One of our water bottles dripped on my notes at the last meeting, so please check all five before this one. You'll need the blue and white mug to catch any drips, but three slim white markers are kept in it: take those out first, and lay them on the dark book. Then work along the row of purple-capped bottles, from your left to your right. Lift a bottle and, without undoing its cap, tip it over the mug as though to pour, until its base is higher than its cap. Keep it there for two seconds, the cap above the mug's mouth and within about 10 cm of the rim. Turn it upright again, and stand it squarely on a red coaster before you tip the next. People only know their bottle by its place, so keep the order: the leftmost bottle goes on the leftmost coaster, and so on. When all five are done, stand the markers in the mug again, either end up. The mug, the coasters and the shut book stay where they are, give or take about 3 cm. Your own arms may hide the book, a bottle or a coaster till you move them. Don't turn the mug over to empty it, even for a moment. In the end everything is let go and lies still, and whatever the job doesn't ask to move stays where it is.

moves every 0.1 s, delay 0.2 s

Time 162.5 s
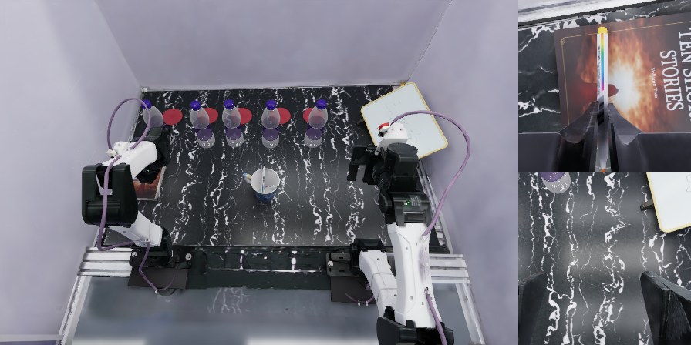C560 R570680360505553584600503492091 L389726373424565506511504599009

L490505499504495508492
L490504499503496508492
L490502499502497508492
L491503499502497507492
L491503498502497507492
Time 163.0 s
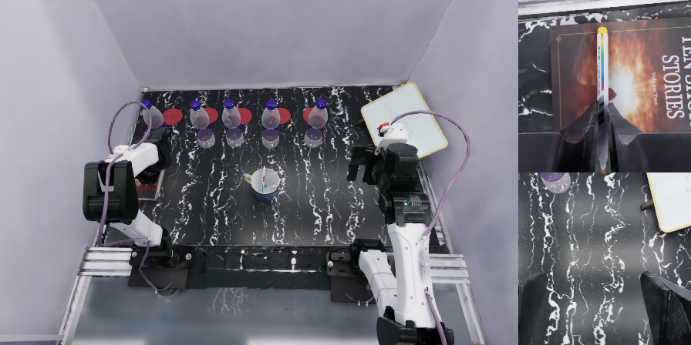C560 R570680360505553584600503492091 L388729374423564506508501600009

L491503497501497507492
L491504497501498507492
L491503498501498507492
L491502498501498507491
L491501497501498507491
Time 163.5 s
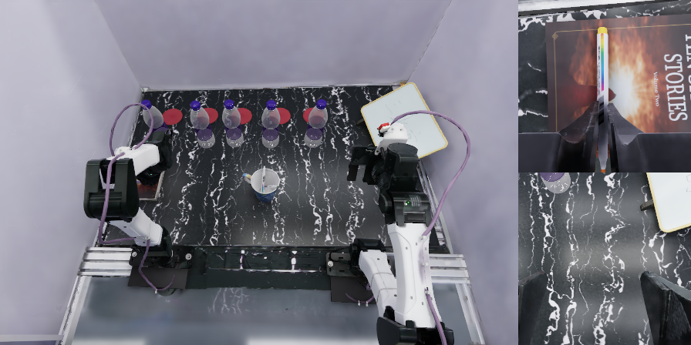C560 R570680360505553584600503492091 L388731374423564506508500600009

L492500497500498506492
L492500496500498506515
L493500496500498506515
L492500496500498506514
L493499497500498505500
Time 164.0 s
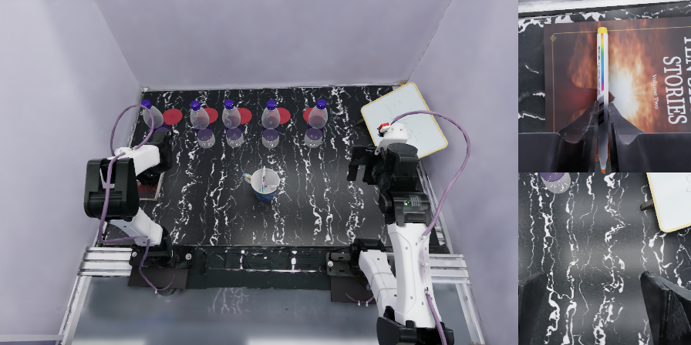C560 R570680360505553584600503492091 L388731374422563506507499600021

L494497498500498504500
L496497499500499503500
L498498500
hold
hold
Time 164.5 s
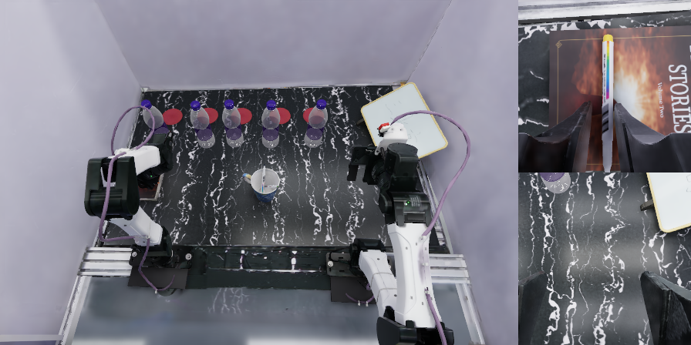C560 R570680360505553584600503492091 L386731373419559505506500600023

hold
hold
L501488500
L501477500
L514470502500504496500
L527465506501507493500
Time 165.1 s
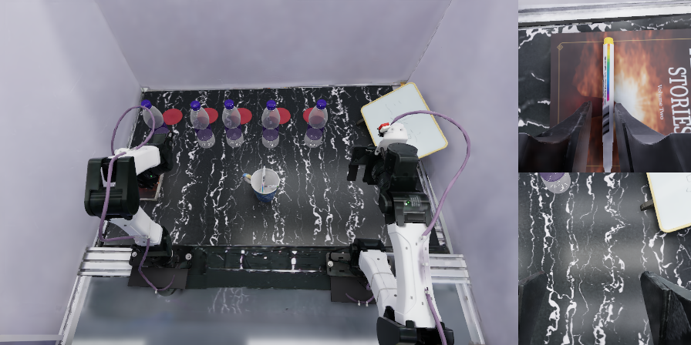C560 R570680360505553584600503492091 L386731373419559504506502600023

L534469506501508492500
L543480503499509489500
L547489498497509488500
L551493496497509487500
L541493497498506489500
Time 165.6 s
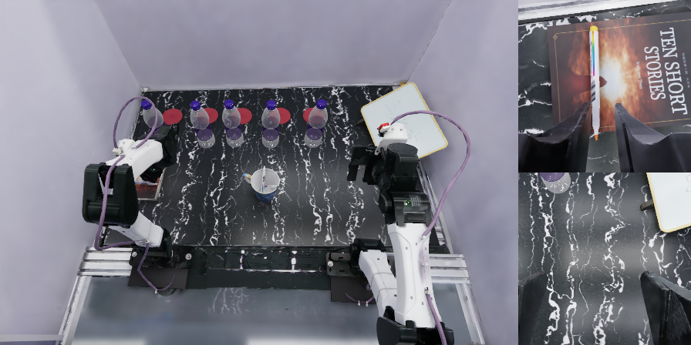C560 R570680360505553584600503492091 L396722375423562512515500599023

L541492497499505488500
L542491496498505488500
L550490496498507487500
L542492496498506488500
L541492493497505488508
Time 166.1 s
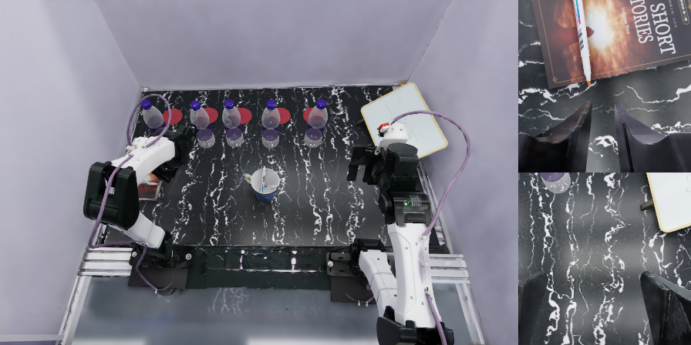C560 R570680360505553584600503492091 L412719375431569519526500597023

L542492491496505489508
L550490492496508488506
L542492493496506489500
L539492490495505489506
L541491489494505489506
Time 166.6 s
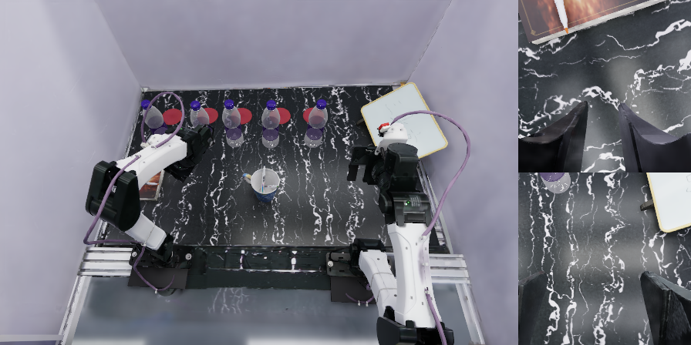C560 R570680360505553584600503492091 L427716375440576526536497593030

L549488489494508489500
L541490490495506490500
L539490488494506490506
L539489487494506490506
L548486487494508489500
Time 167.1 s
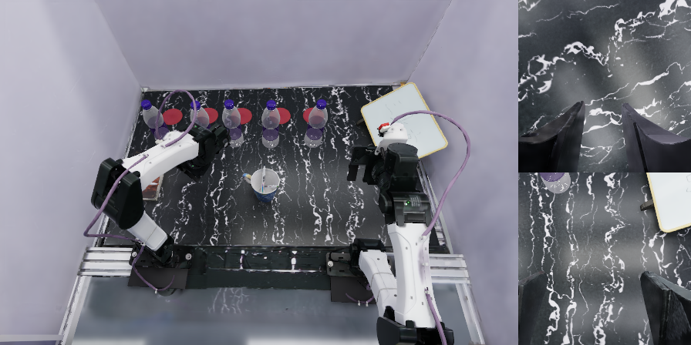C560 R570680360505553584600503492091 L441713373449581529543495590037

L540489488495506491500
L539489487494506491505
L539489485493506491505
L547486485493508490500
L539488486494506491500
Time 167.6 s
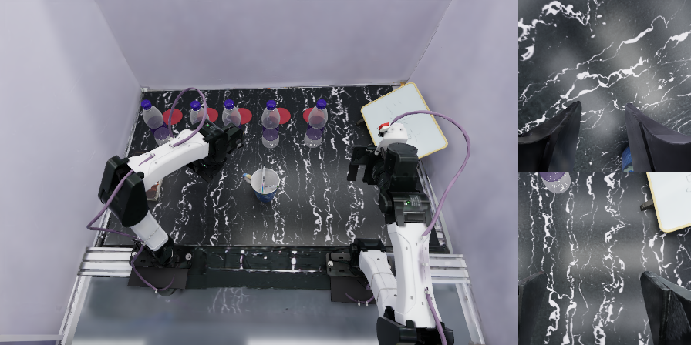C560 R570680360505553584600503492091 L455709371459586532551493586045

L538489486494506492506
L539490485493507492506
L547487485493508491505
L539490485494507491500
L538491485494507492500
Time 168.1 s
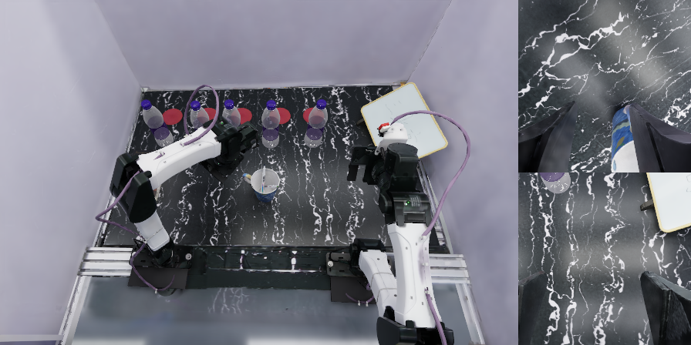C560 R570680360505553584600503492091 L471705369469589533559490580051

L539492484493507492500
L549491485494509490500
L540493485494508492500
L537497485494508492500
L536499487494507492500
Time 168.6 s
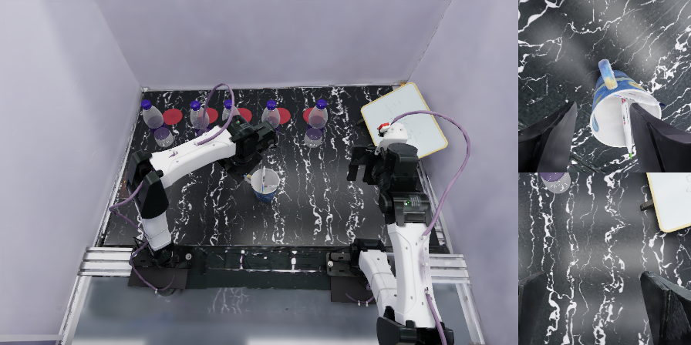C560 R570680360505553584600503492091 L485703367479592534565487575051

L538500488494507492500
L536500488494508493500
L533499489495507493500
L526497491496506493500
L523497491496506493500
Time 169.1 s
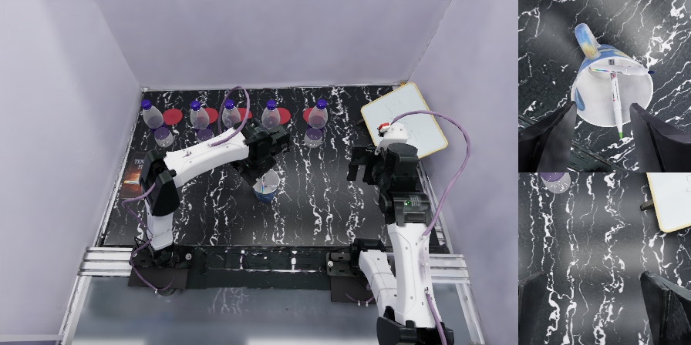C560 R570680360505553584600503492091 L495705364484594531569488572051

L521497491496506494500
L521498492497506494500
L521499492497506494500
L521499492497505494500
L520499492496505494500
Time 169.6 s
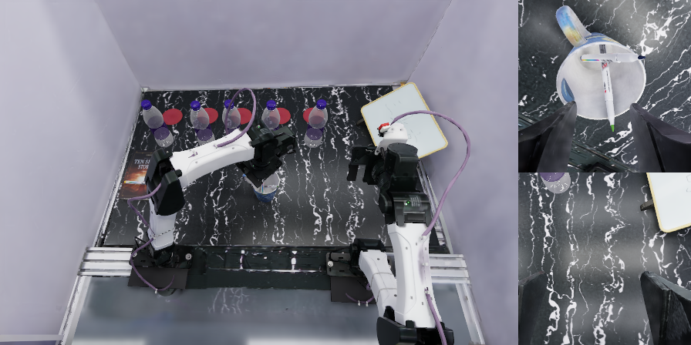C560 R570680360505553584600503492091 L499706364487594531570487570051

L518498492496505495500
L516496492497505495500
L514494493497505495500
L513494493497504495500
L512494493497504495500
